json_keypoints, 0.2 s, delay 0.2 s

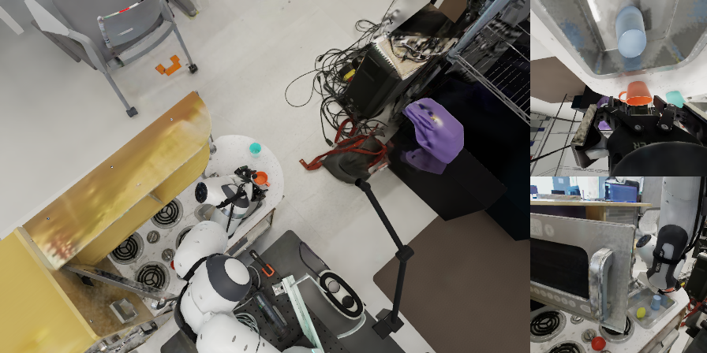R 575 -323 105, -11 -62 -78, 99 -16 -2, 88. Camera 284 -105 1478, 21 -17 -96, -64 -77 0
{"arm": {"points": [588.8, -248.4, 197.8, 522.2, -314.3, 105.6, 628.4, -331.3, 103.7]}}

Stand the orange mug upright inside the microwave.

{"arm": {"points": [595.8, -252.7, 189.5, 552.8, -324.8, 97.4, 619.7, -333.2, 97.4]}}
